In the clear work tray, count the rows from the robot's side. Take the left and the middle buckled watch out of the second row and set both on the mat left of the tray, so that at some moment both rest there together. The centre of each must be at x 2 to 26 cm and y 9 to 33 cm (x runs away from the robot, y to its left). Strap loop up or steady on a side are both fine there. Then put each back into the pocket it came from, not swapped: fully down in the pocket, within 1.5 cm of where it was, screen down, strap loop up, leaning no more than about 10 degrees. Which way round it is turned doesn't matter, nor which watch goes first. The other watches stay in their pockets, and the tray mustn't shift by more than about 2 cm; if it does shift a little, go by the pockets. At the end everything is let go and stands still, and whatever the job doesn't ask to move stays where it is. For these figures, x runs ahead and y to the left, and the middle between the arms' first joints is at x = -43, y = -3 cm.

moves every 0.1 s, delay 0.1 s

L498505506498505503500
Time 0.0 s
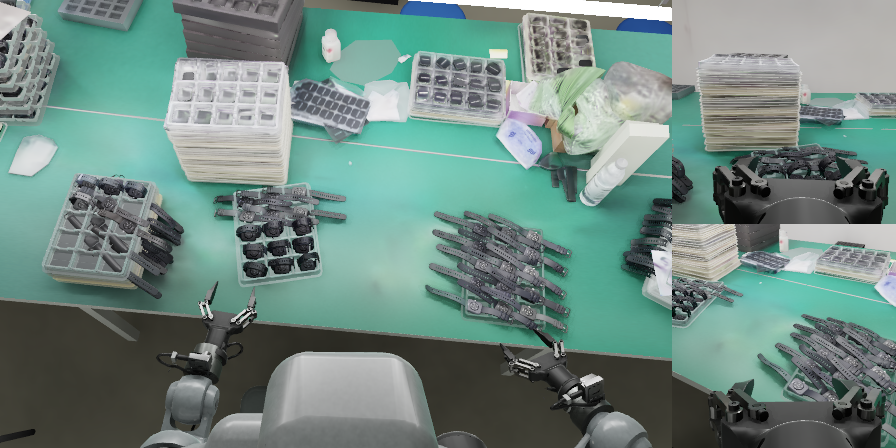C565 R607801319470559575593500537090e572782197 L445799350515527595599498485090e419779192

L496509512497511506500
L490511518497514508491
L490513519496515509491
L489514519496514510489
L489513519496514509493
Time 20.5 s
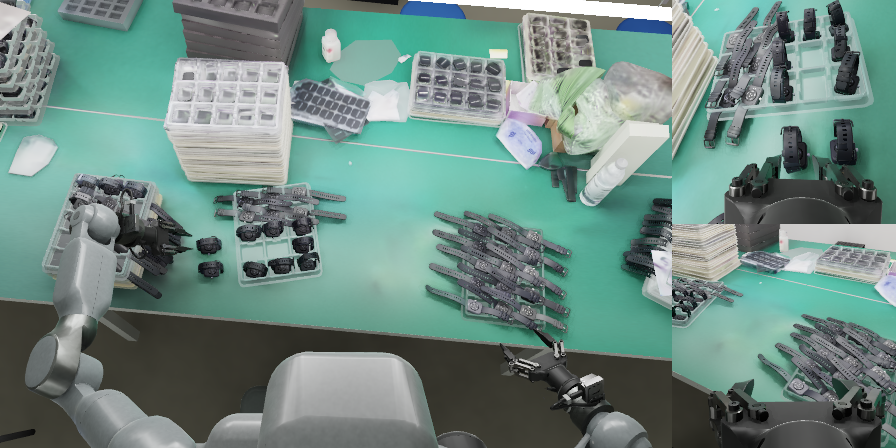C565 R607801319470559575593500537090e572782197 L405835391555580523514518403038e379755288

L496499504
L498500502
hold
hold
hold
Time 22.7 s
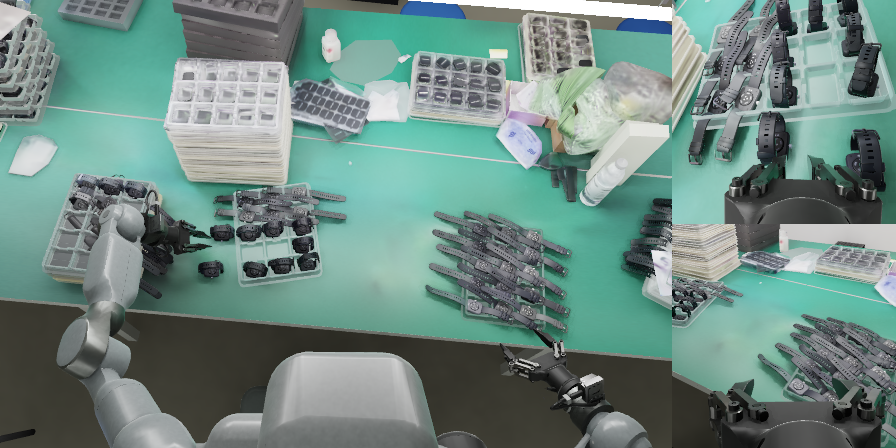C565 R607801319470559575593500537090e572782197 L416847396555580522513518402015e389759296

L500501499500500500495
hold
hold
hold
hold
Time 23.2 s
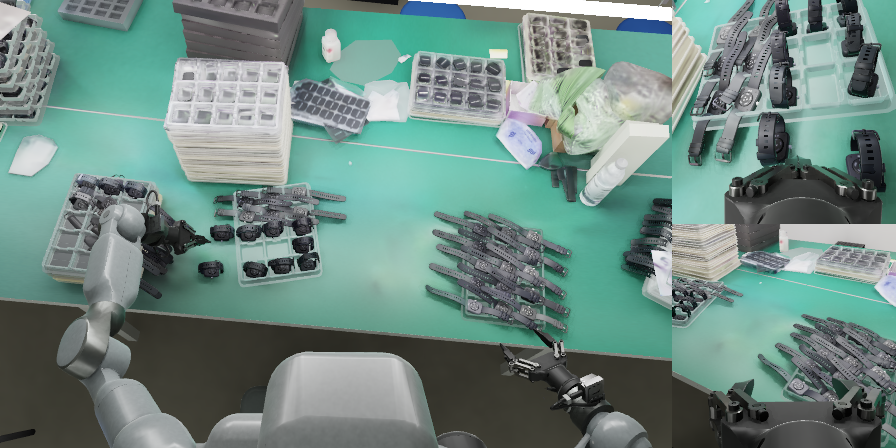C565 R607801319470559575593500537090e572782197 L416847396555580522513518402000e389759296

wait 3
L495491499500500500514
L489481497500500500509
L489474505502502501524
L494473514504504501517
L501480516504504500524
L501491511502502500515
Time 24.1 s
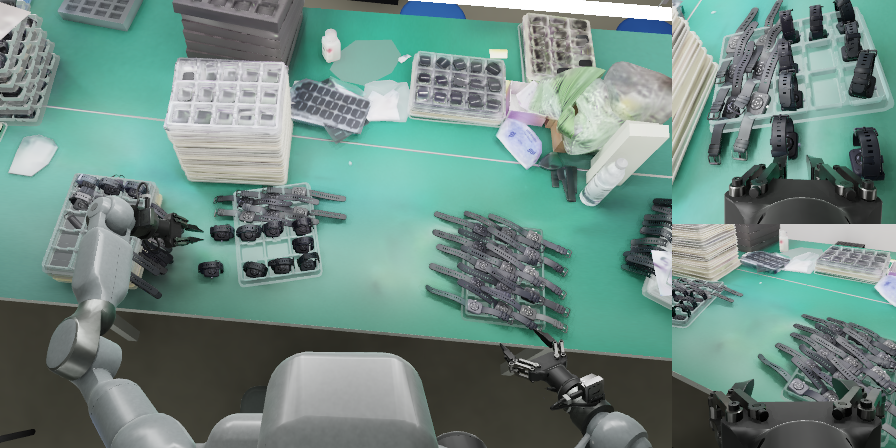C565 R607801319470559575593500537090e572782197 L412838398555580523509521403026e386756296

L502497507501501500509
L502497507501501500500
L502496507502502500500
L502496508
L501497507
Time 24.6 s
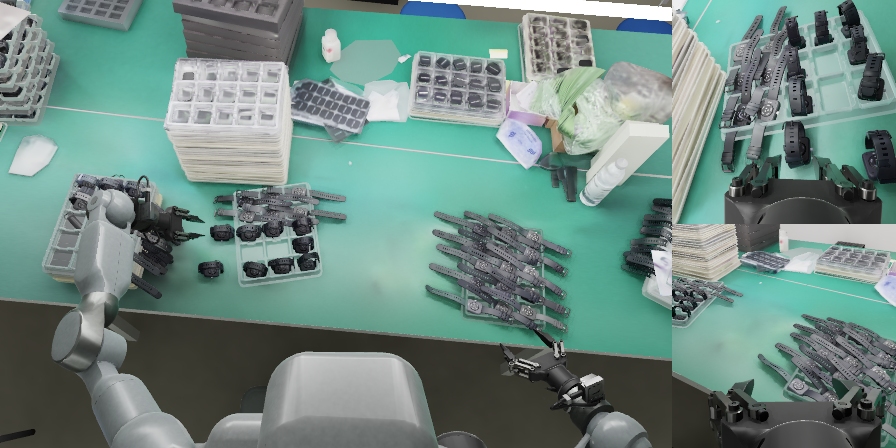C565 R607801319470559575593500537090e572782197 L413836402556579523507524403038e388755299

L501498504
hold
hold
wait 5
L508507501500501500500
L516514503
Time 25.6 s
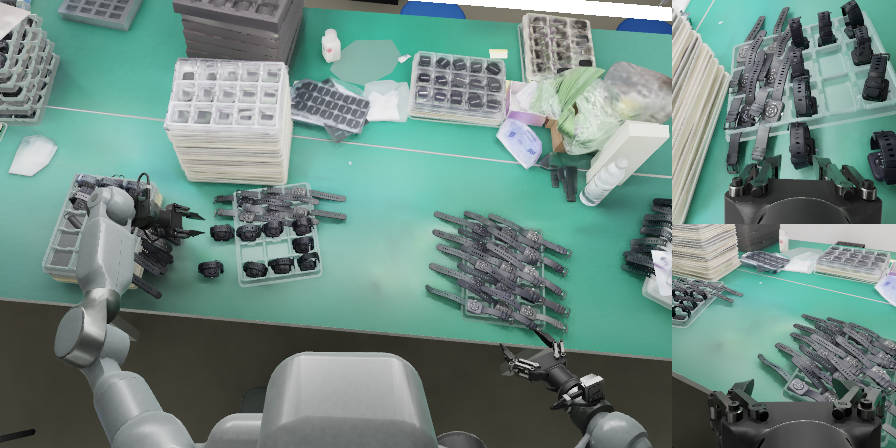C565 R607801319470559575593500537090e572782197 L413836403556580524506524403038e390754301

L519517504
L514516503
L510514501
L507511501
L506509501
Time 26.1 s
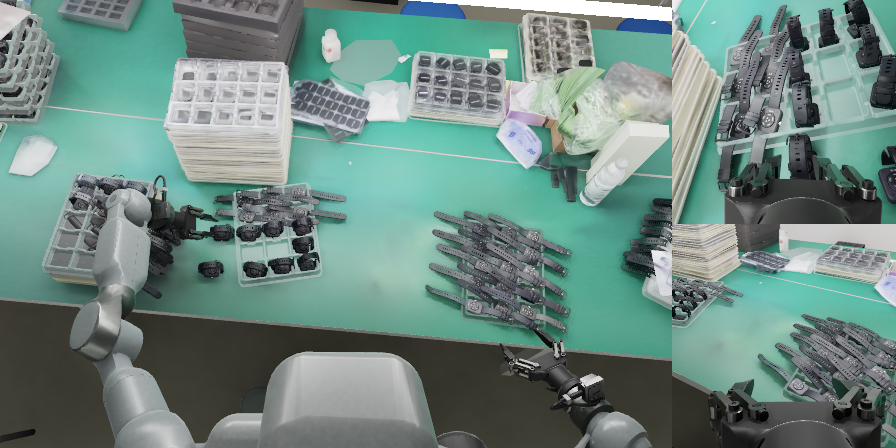C565 R607801319470559575593500537090e572782197 L421842405556579523505524403038e395756304

L504508501
L504507502
L504506502
L504505503
L504506503
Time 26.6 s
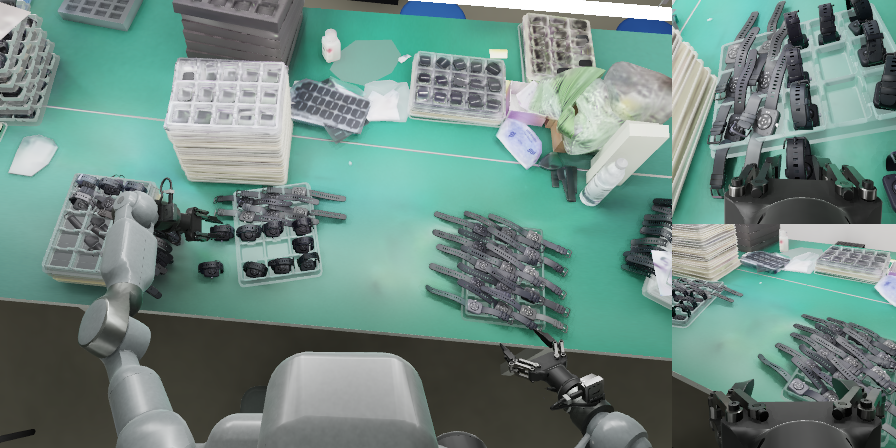C565 R607801319470559575593500537090e572782197 L423846405556580523506524403038e398757306

L502504502
L500502500501500500462
L499500501501500500462
L499501499500500500475
L499501499500500500480
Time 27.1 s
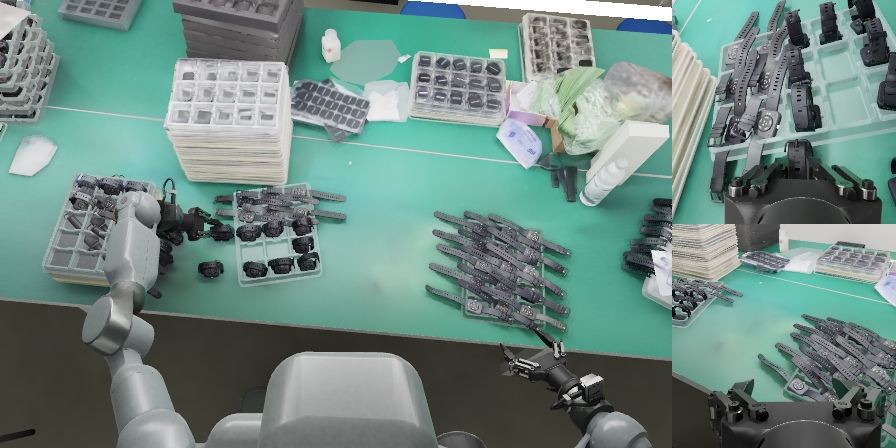C565 R607801319470559575593500537090e572782197 L425847406556579523505525403020e399757306

L499501499500500500481
L499501499500500500481
L499490499
L499480500
L500469502
L503465502
L507467499
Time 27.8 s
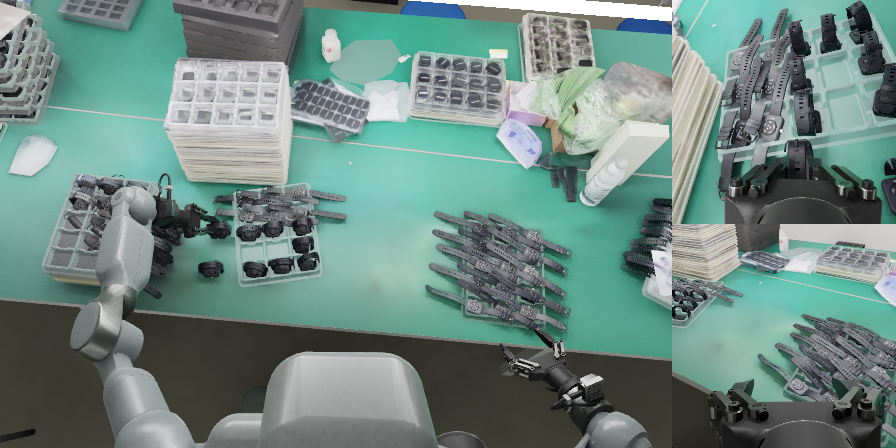C565 R607801319470559575593500537090e572782197 L423839406556580523506524403020e394756303

L513470496501500500490
L523482490501499500490
L529492486501498499490
L532499482500498499490
L530498484
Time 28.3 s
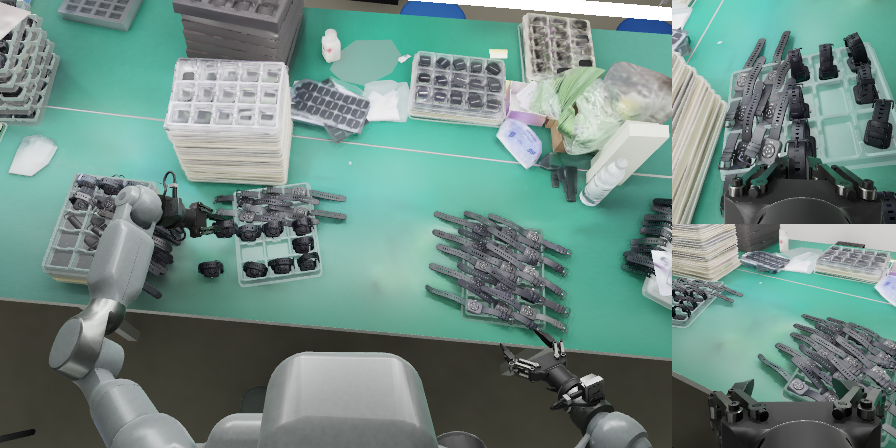C565 R607801319470559575593500537090e572782197 L431831401555580525509524403020e386757295

L520497491501500500490
L517497493501499500490
L515498492
L517499491501499499490
L513498494
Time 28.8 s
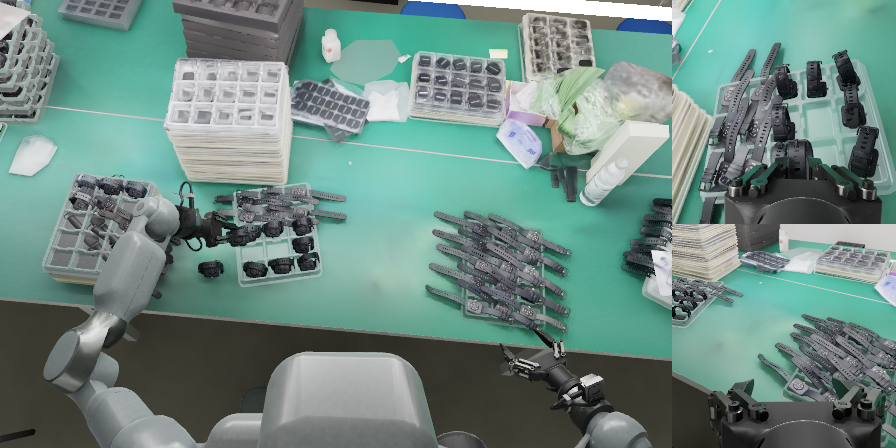C565 R607801319470559575593500537090e572782197 L441831395554580527512524404020e384760290

L510498495
L509498497500499500490
L507498497
L507498497
L507499497
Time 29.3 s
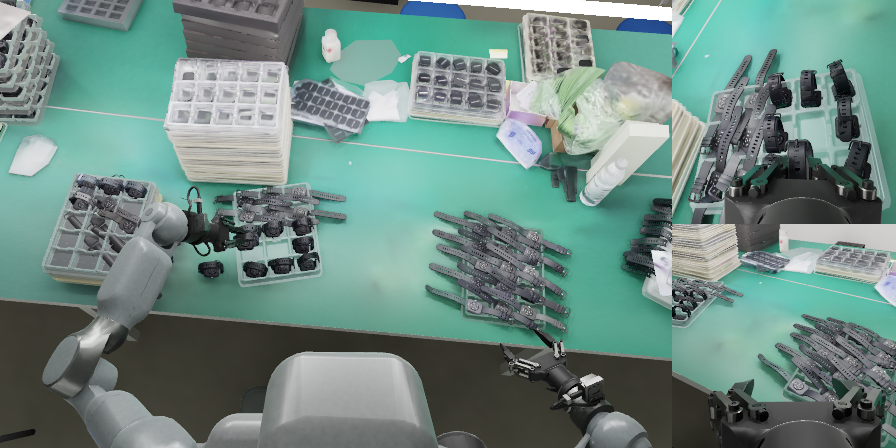C565 R607801319470559575593500537090e572782197 L445831393554580527513524404020e383761288

L507499497501499500490
L505499498
L502499499
L500498502
L500498502
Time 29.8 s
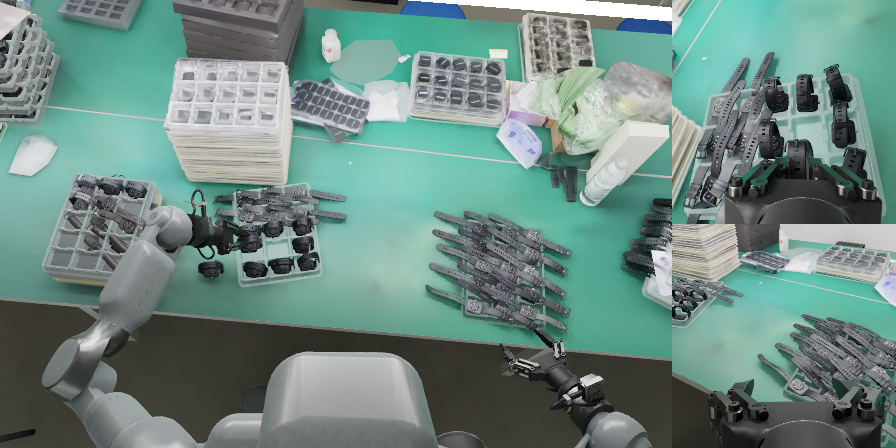C565 R607801319470559575593500537090e572782197 L448831391553580528514525404020e383762286

L500498502
L500498501
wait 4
L500510500
L500520500
L501527498
L501525497
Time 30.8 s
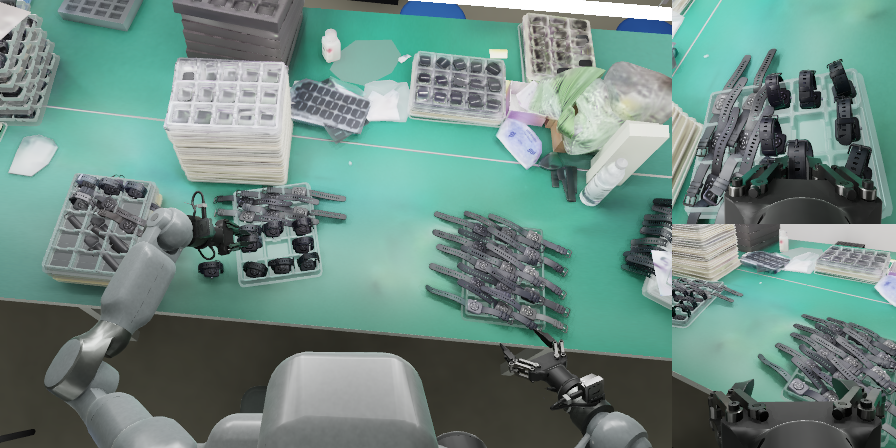C565 R607801319470559575593500537090e572782197 L447835392553579529514526404020e384763286

L500520498
L500515498
L501512498
L502511498
L502511498
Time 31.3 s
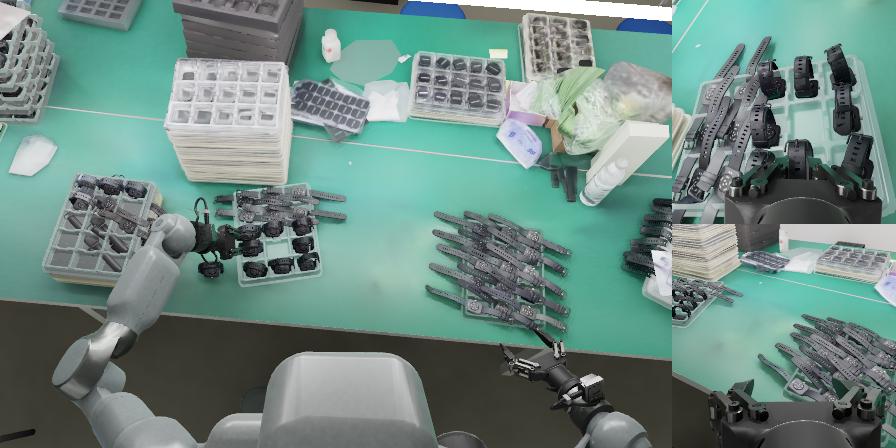C565 R607801319470559575593500537090e572782197 L447842392553580529514525404020e386765287

L501511497
L501510497
L501510498
L502507498
L501505498
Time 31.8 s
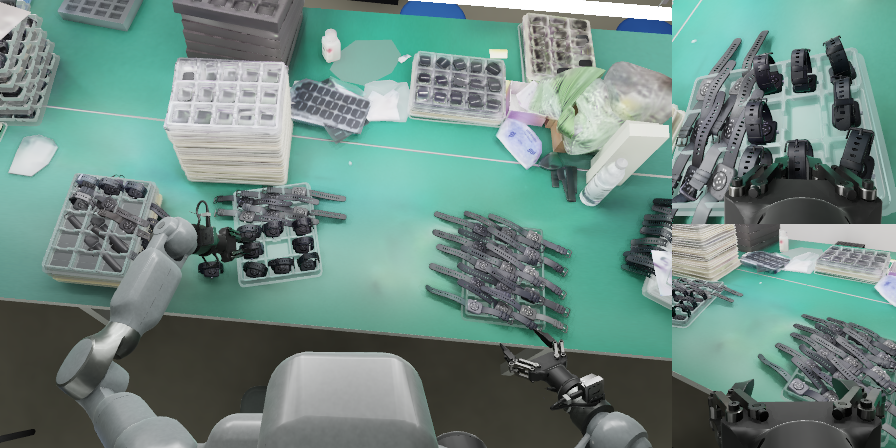C565 R607801319470559575593500537090e572782197 L447846392553580529514525404020e387766287

L501503498
L502502498
L502502498
L502502498
L502502498
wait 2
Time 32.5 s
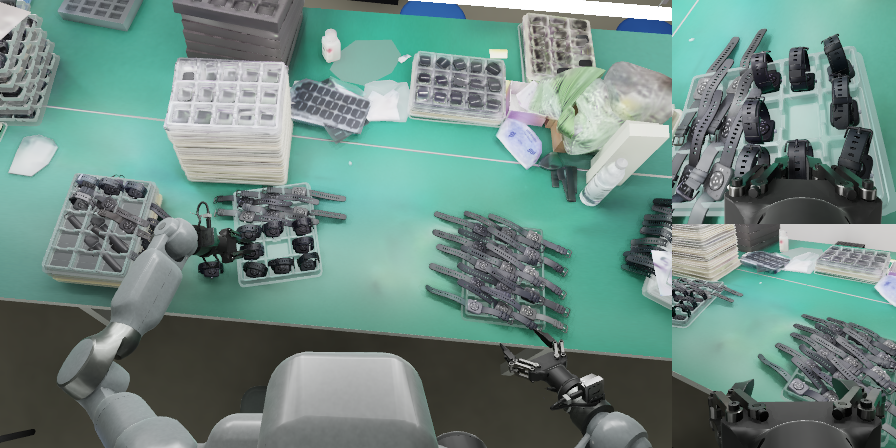C565 R607801319470559575593500537090e572782197 L447847392553580529514525404020e387766287

hold
L501500500500500499519
L501500500500500499519
L499488499500500500516
L496475500500500500505
L492466499
L488464499
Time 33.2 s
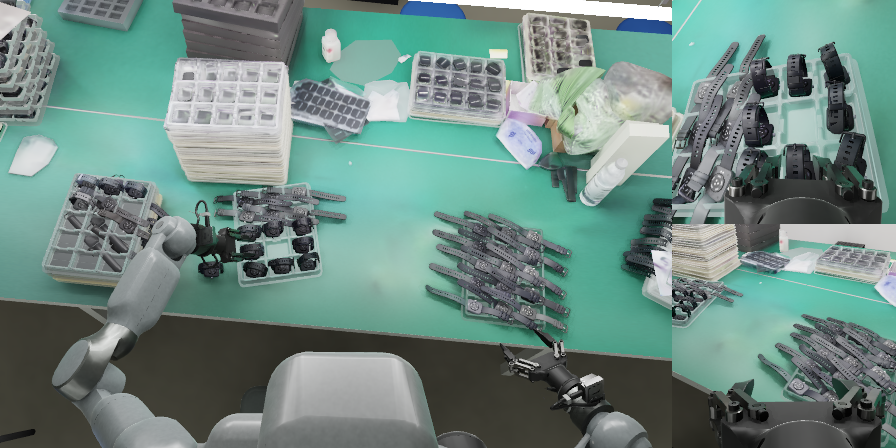C565 R607801319470559575593500537090e572782197 L447842390554580528514524404038e385765286

L478474494500500500500
L471483491
L466493489499500500500
L467499487498501500500
L466501487
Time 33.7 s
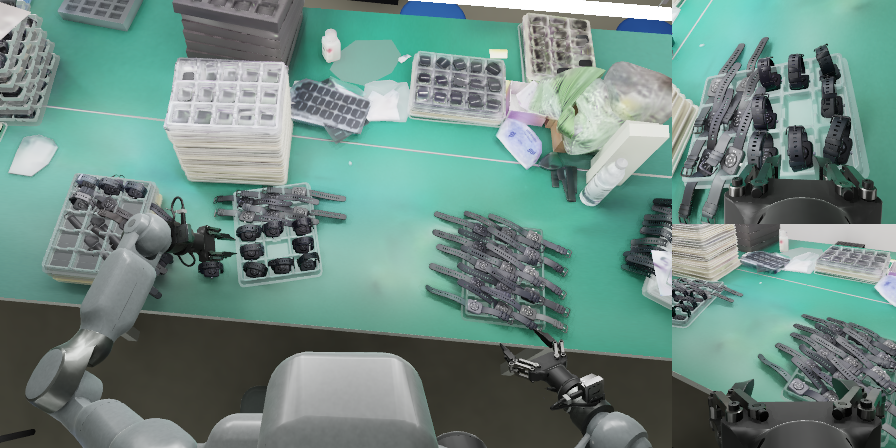C565 R607801319470559575593500537090e572782197 L435833386554580526513523404038e377759281

L464501487498500500500
L464501486
L466500488498499499500
L478500493
L481500495
